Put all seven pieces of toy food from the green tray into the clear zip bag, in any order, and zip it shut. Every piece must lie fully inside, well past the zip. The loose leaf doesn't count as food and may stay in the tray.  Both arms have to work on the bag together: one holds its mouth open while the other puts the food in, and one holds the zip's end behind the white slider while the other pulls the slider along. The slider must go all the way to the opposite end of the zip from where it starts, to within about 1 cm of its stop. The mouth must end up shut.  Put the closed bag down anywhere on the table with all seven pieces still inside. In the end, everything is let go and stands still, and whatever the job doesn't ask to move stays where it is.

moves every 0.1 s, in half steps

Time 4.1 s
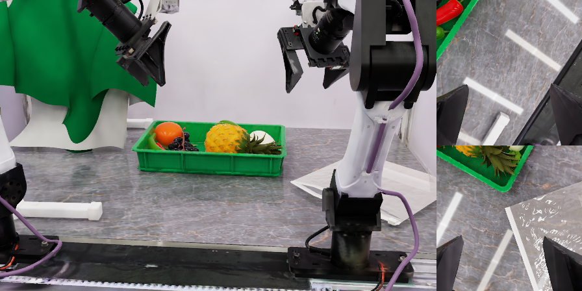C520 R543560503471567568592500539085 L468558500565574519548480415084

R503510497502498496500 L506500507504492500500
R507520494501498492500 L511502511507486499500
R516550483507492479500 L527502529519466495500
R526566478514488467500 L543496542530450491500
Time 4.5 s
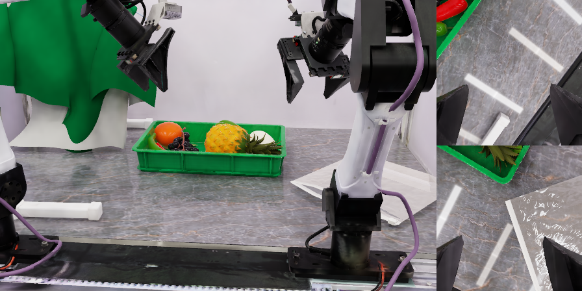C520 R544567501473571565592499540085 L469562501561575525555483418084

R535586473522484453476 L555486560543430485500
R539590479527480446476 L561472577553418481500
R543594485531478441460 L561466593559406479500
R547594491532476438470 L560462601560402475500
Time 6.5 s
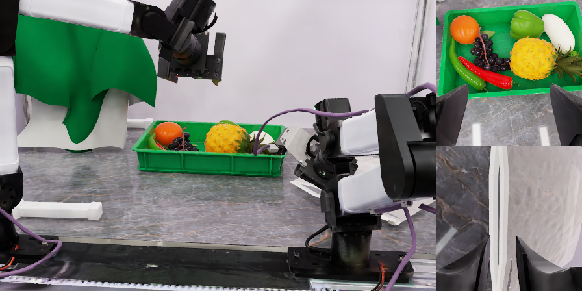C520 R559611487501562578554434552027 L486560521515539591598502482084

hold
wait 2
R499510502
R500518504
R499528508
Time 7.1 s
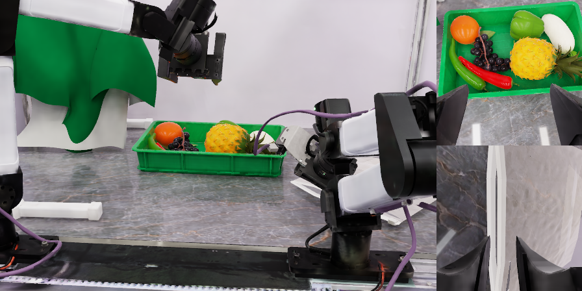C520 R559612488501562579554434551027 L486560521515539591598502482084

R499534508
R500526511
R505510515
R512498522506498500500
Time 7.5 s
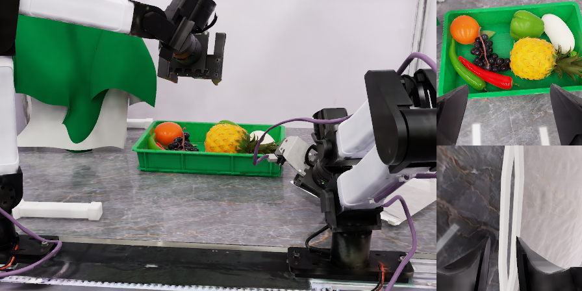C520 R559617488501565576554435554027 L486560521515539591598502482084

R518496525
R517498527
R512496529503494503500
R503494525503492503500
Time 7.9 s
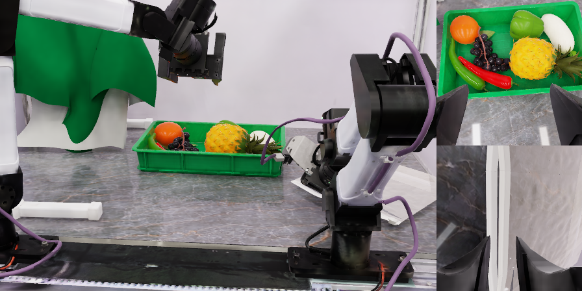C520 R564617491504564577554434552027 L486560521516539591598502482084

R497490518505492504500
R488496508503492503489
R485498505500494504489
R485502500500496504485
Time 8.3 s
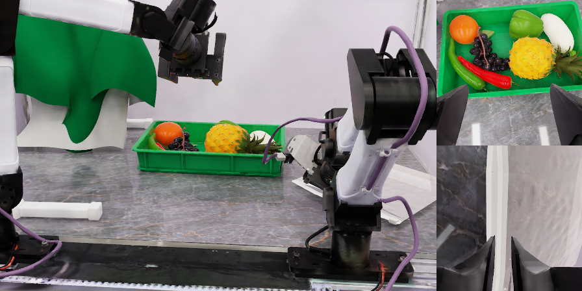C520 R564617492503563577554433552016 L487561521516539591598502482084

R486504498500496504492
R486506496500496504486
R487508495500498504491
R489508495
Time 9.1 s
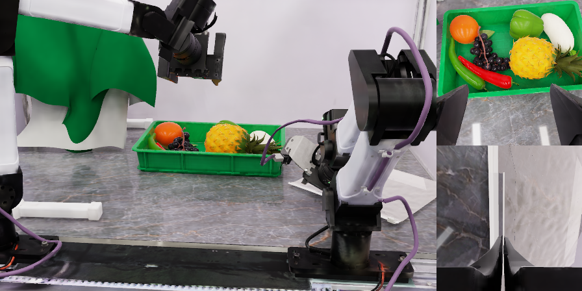C520 R562617492501562578553433552001 L486560521516539591598502482084

R493508495
R493506495
R495506496
R497504497
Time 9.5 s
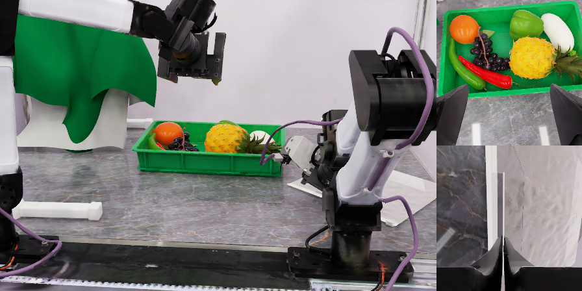C520 R562618492501562578554434552001 L486560521516539591598502482084

R500504496
R500504496
R500504496
R500504496
R500504496
R499504497
R499504497
R499506497
R499504497
R498490499497506503500 L506506502500506504500
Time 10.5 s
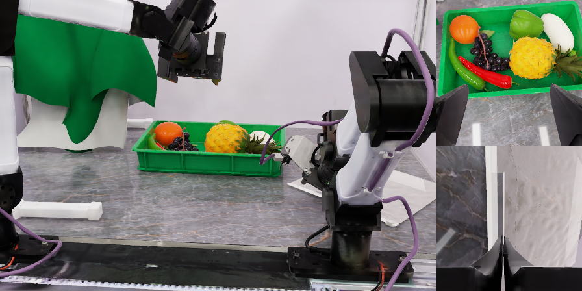C520 R562618492501562578554434552001 L486560521516539591598502482084

R497476501492510508500 L510512506500514506500
R496440509486524518500 L525528513500534515500
R497406518483536525500 L540542519502552520500
R497376527483546530500 L547562528503570529500
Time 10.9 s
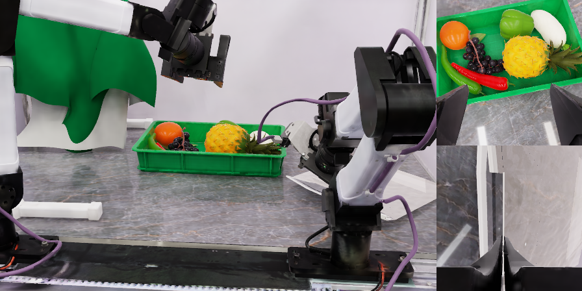C520 R560610493501567574564442551001 L490562522527540587595506468084

R499370523481552531499 L554574531502582536500
R500384511473556534499 L568576530504592538484
R498388504472556536500 L576584530504596538484
R495386507478558538500 L581600525504600543477
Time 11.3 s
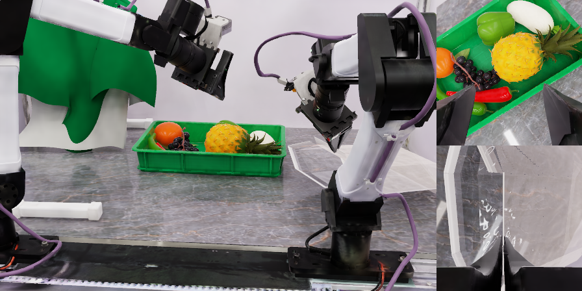C520 R558590499505574566584461537001 L495571527549547573575520437068

R491384507481558540499 L581594523503602540487
R490386509483558541499 L581578523505604535485
R487388510485558541499 L578570520505604535493
R491410505488548534499 L572578515502604536495
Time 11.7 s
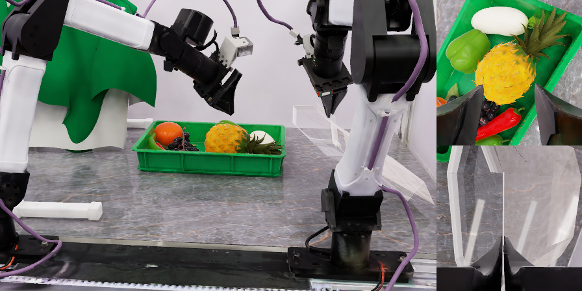C520 R556573503506580560597481516001 L506579533567556548537531412052

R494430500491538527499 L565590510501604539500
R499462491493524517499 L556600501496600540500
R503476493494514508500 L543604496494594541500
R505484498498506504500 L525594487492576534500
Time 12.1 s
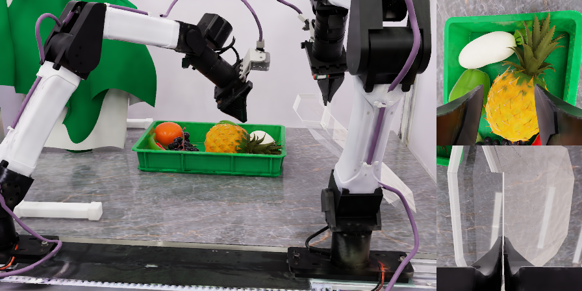C520 R554568502506584554599490504001 L517586539572566521493537407051

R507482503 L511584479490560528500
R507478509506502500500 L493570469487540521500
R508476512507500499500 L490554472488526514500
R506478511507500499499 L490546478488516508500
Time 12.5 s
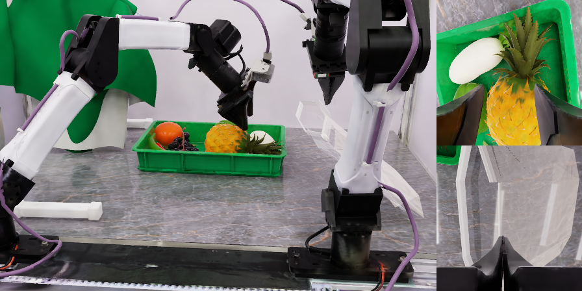C520 R555567502506584554600491502000 L518591537568573508473535410051

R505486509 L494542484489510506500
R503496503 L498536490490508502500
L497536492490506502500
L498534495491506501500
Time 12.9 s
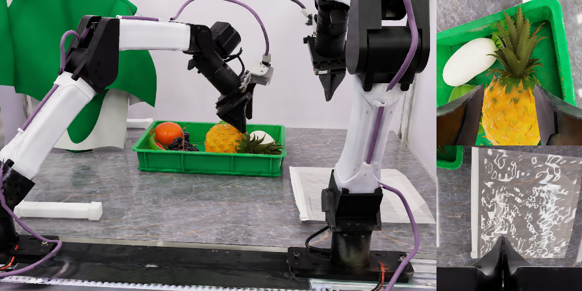C520 R555566502506583555600491502000 L518592536568573504470533410051

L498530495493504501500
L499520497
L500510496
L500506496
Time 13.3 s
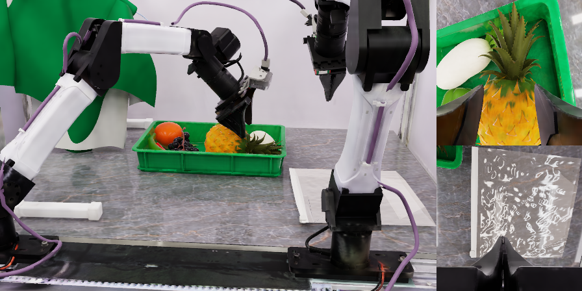C520 R555566502506583555600490503000 L517595536568573502469531410051

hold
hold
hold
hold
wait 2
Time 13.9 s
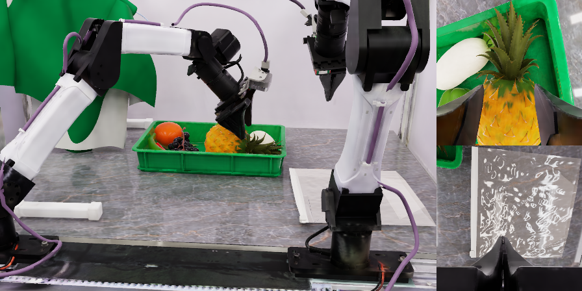C520 R555566502506583555599490503000 L517596536567574501469530410051

hold
L502496501
L502496501
R497510492502500494500 L490490504
R492522482504500491500 L479486509
R481556462506498474514 L454474516
R474586442509500458506 L434456524
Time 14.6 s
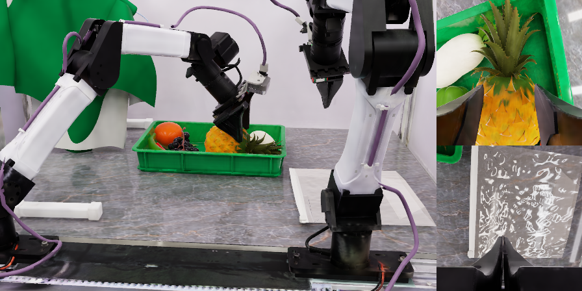C520 R553571499509583555599485507005 L515598536567575500468528410051

R467610445516502442516 L431444525
R470618464524506432508 L432436522
R474622496531512424519 L455446509
R475622518537516422510 L480454496
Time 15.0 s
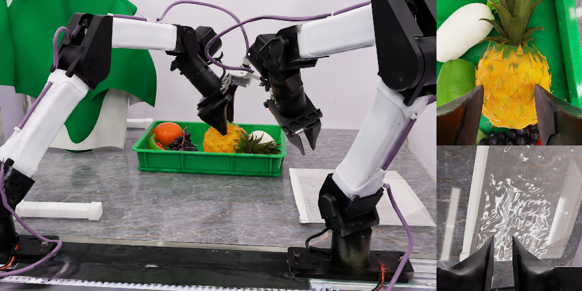C520 R543593490528577558588455517022 L506595541566575502470528409051

R477608545541516428507 L494460489
R475596559545516434500 L496460490
R484558560544514451500 L498460490
R489528554541510465500 L499460491
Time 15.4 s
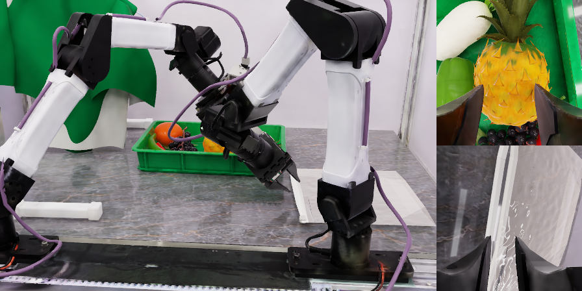C520 R538613495551560562569428512025 L505595541566575501469528409051

R496492540536508482500 L499462491
R498470532532506492500 L500468494
R500466520524504495500 L499482497
R504472510518504492500
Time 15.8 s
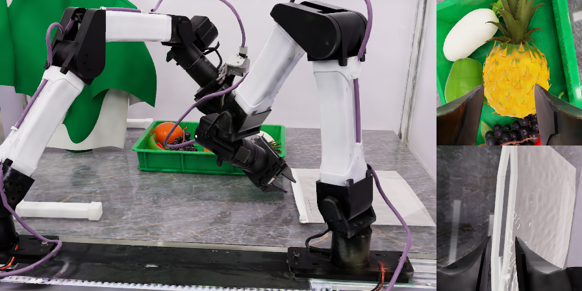C520 R537614499553553566567426505025 L505588540568573502470531410051

R507476505514504493500 L499512502
R507476505514504493500 L500514500
R506480502512502492500 L502514501
R506484502508502492500 L501514503
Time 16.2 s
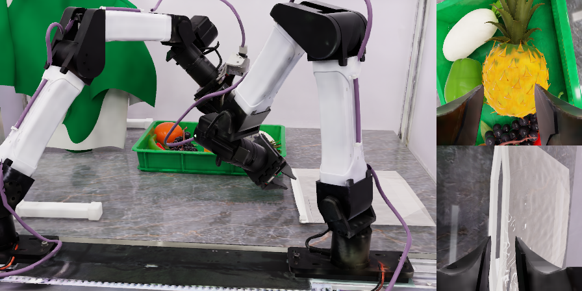C520 R537612500555549568566425501025 L505588540568573502469531410051

R504488500504500495500 L501514503
R505494498 L499512502
R505498498 L501512503
R503500497 L501512503
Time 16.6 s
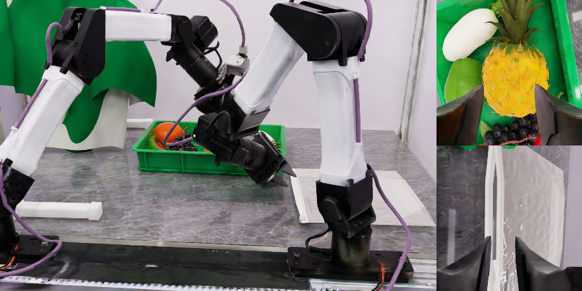C520 R537611500556546569565424499025 L505589540568573502469531410051

R503500497 L501512503
R503500497 L501512503
R503500497 L501512503
R503500497 L501510503
R503502497 L501506503
R503504497
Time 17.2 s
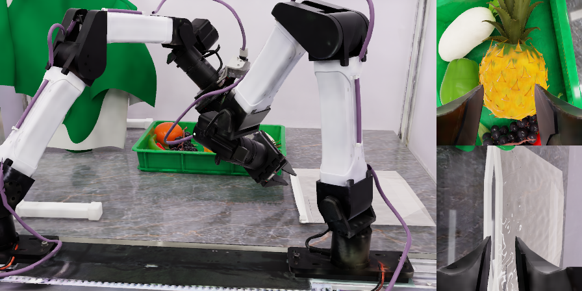C520 R537610500556546569565424499025 L505590540568574501469530410051

R503506497
R502506496 L499494502
R502506496 L499496502
R502506496 L501494503
R502506496 L502496501
R502506496 L502496501
R501504498 L499496502
R501504498 L499496502
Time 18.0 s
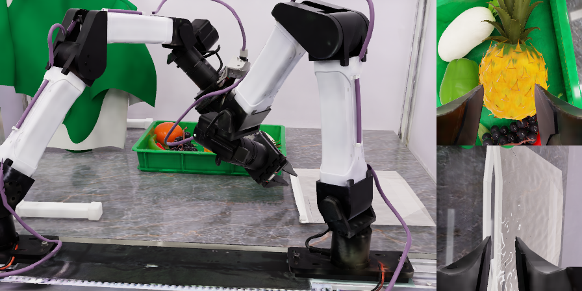C520 R537610500556546569564423499025 L505590540568574501469530410051

L499496502
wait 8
R502512501
R505520504
R506530507
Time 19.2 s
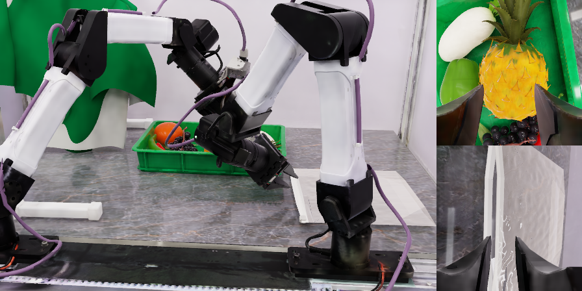C520 R538612499556547569564423500025 L505591540568574501469530410051

R502534512 L500496500
R505530513 L500496500
R508520512 L500496500
R515510511 L500496500
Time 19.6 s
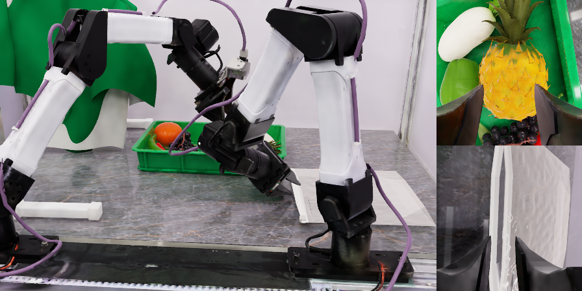C520 R540616499556547568564423501025 L505591540568574501469530410051

R520506510 L500496500
R524502510 L500496500
R523494512505498504500 L500496500
R512494512506498507500 L500496500
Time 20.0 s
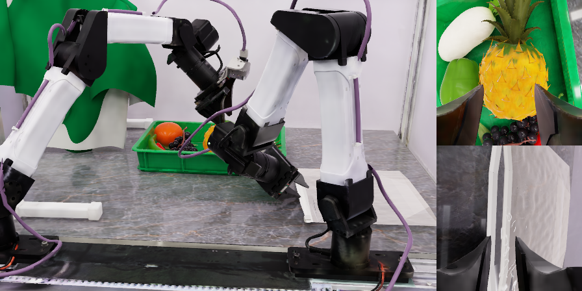C520 R545617499557547568563422501025 L505591540568574501469530410051

R504496512504498506500 L500496500
R489498515506498507491 L500496500
R486500514507500505491 L499496502
R486502512505500504485 L500496500
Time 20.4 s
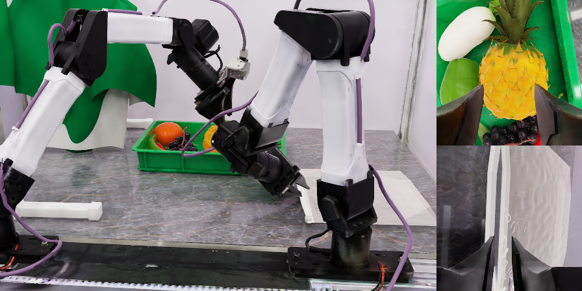C520 R545617499556547568563422502016 L505591540567574501469530410051

R485504511505500504491
R485506511505500504486 L500496500
R484508513505502504492
R484506513507502505500
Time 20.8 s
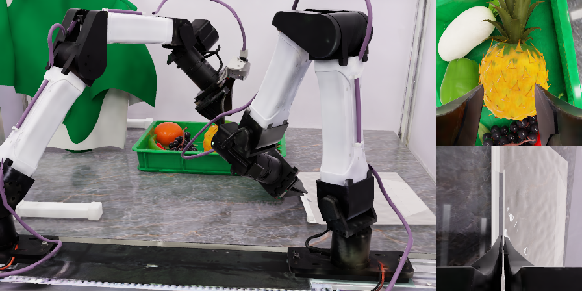C520 R545618499556547567563422502002 L505591540567574501469530410051

R483502515507500505500
R484500513505500504500
R484498513505500504500 L500496500
R484500513505500504500
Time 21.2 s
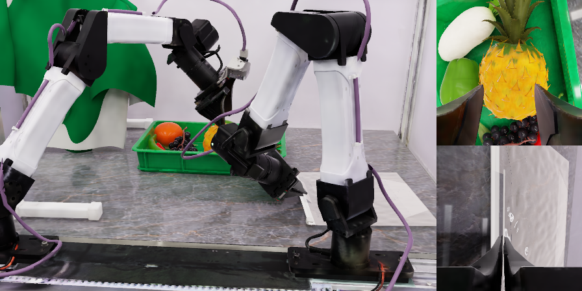C520 R545618499557547567564423501001 L505591540567574501469530410051

R486498514
R486498512
R489498511
R491498507
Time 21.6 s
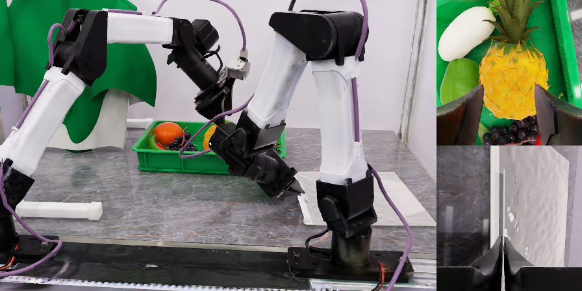C520 R544618500556547568564423501001 L505591540567574501469530410051

R493498506
R497498503
hold
hold
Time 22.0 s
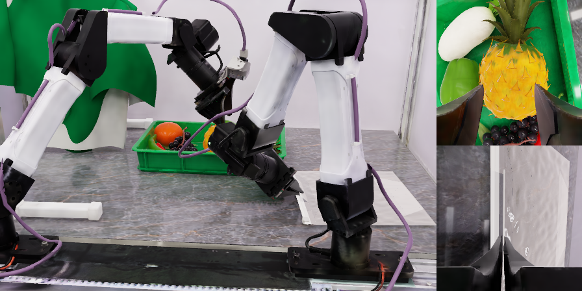C520 R543618501556547568564423501001 L505591540567574501469530410051

hold
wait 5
R504486502500500506499
R506472500501498513499
R511442500502498527499
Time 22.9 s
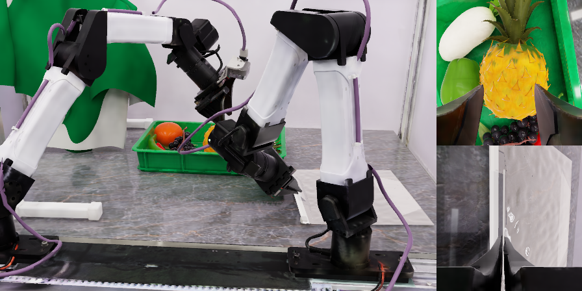C520 R542616501553548570568427499002 L505590540568574501469530410051

R516416498501496535499
R530406491495496539499
R533412483488494538499
R530422480483490536499 L510504498
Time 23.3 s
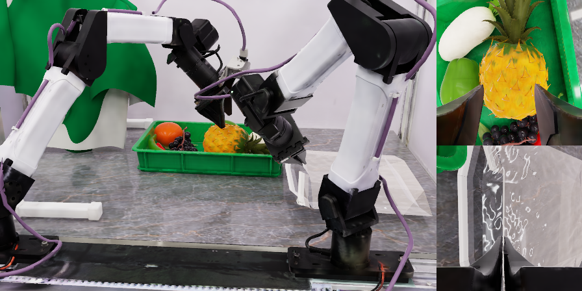C520 R545600503541554573584446493001 L505590540567574501469530410051

R522420483482488538499 L518510494
R521420485483486536499 L530518491504500502500
R522420483483484536499 L540524488
R522424483482482534499 L547532485
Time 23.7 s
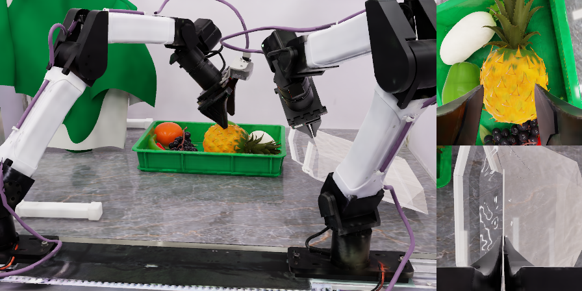C520 R550584504529562573593465493001 L508590538568574502468531411051

R521424481484482534499 L549540486504498502500
R518424482484480532499 L542548492
R517422481486480533499 L536556496503496503500
R510436482488480530499 L524560499500496506500
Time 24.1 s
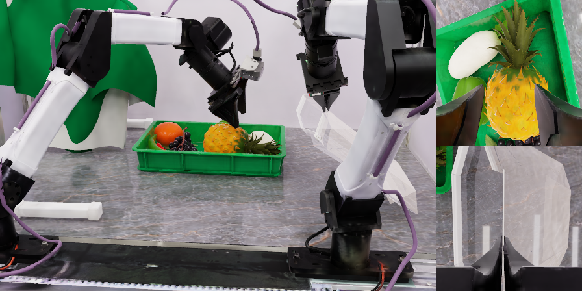C520 R555570504517567573598482494001 L514589537569572505468536412051

R502452484490480524499 L513562499497496507500
R492482484489482515499 L506562500494496508500
R486502486488484508499 L504562502492496508500
R489508489490486504499 L504564500492498508500
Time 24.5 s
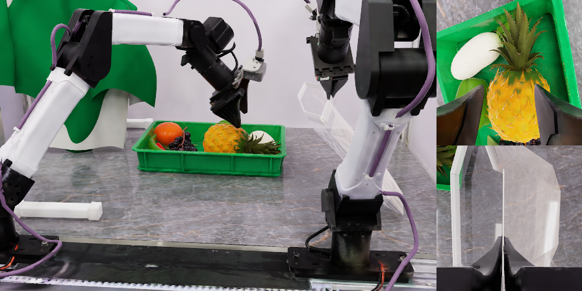C520 R556565502508569572599490498001 L515589537569572506469537413051

R494506493493490501499 L504564500492498508500
R497502497496490500499 L503562499492498508500
R500498500498492499499 L502552496492498508500
R500498500498494499499 L500530496496500505500
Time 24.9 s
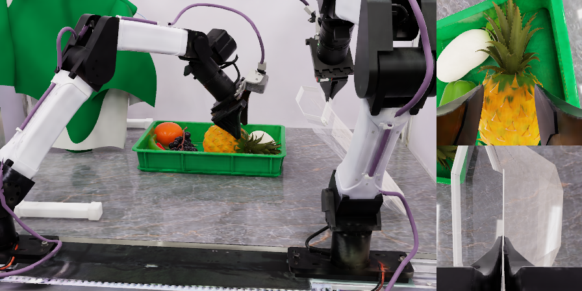C520 R555566502506571570600491502001 L515597537566575504469533411051

L503504497
L503488499
L502486501
L500488500
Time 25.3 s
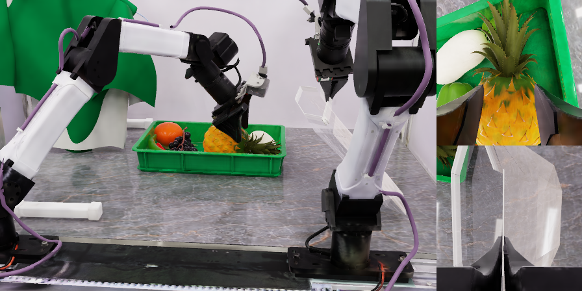C520 R555565502504571570599490503001 L515598536566575504468532411051

L500488500
L500488500
L500488500
L500488500
L500490500
L500488500
L506498500
L513508501
L529528503
L543548505
L546560508
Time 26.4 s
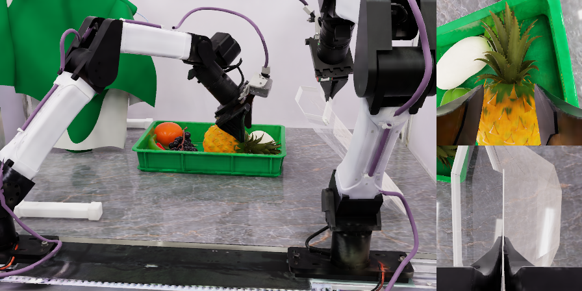C520 R555565502504571570599490503001 L518599536567574504468534412051

L543570511
L533568514
L530558517
L529544519
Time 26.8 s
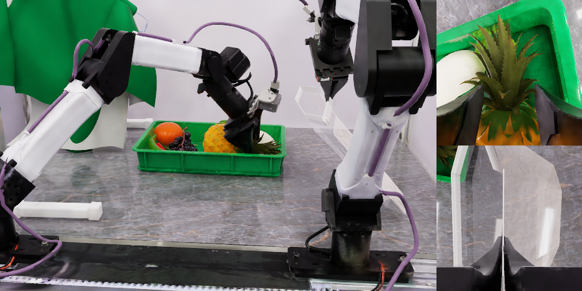C520 R555565502504571570599490503001 L523607537566575503467533412051

L529542514
L521536511
L514530508
L510524508498496499460
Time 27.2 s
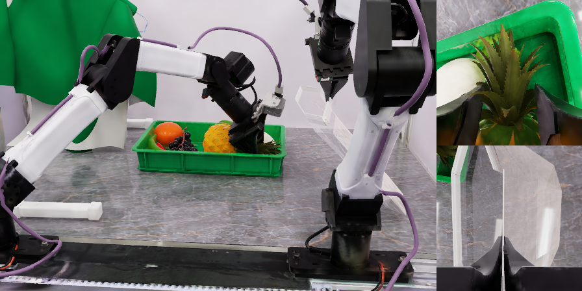C520 R555565502504571570599490503001 L525609537567574504467534412046

L508520508498496499460
L506520507500496500460
L504520506499498502474
L504520506499498502475
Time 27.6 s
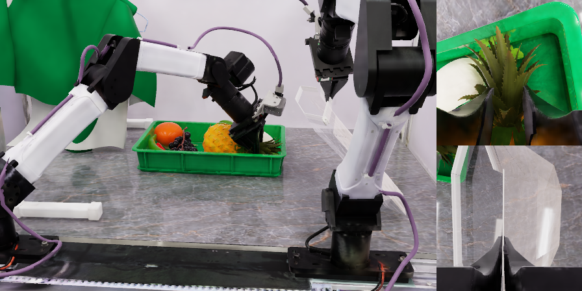C520 R555565502504571570599490503001 L525609538567574505469534411026

L505520504499498502475
L500520500
L499520497
L497520497
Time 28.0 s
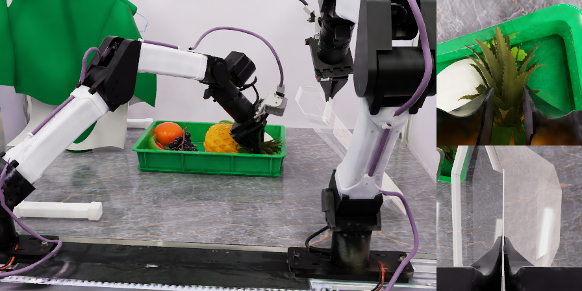C520 R555565502504571570599491503001 L526609539567574506470535411026

L497518497
L498518495
L497518497
L497516497
L497516497
L495516496
L495514496
L496516494
L496516494
L496514494
L496516494
L496514494
L492502494
L490488494
L483462493
L480438492
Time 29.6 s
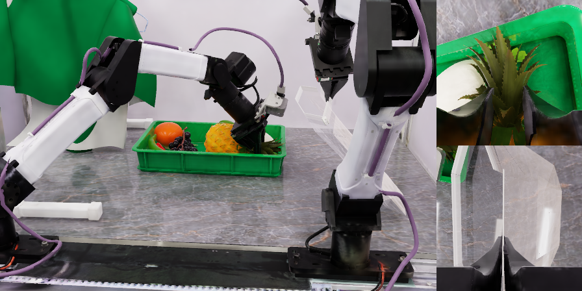C520 R555565502504571570600491503001 L526610539567574506470535411026

L473412491497500501490
L471388492
L476360494503500493490
L482334497508498486490
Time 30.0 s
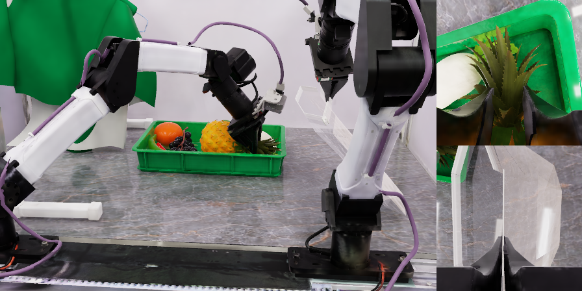C520 R555565502504571570600491503001 L524607536564577503468530410026

L490310492505486463490
L494286484500472444490
L502254479496460420490
L522218494502450401490
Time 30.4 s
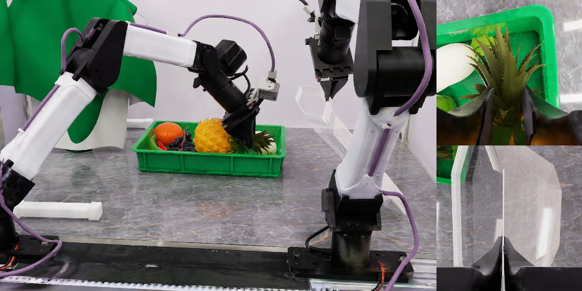C520 R555565502504571570600491503001 L521599532571570506483526405026

L534216497502446390490
L538236492499446387490
L535258493499446389490
L532264490500444390490
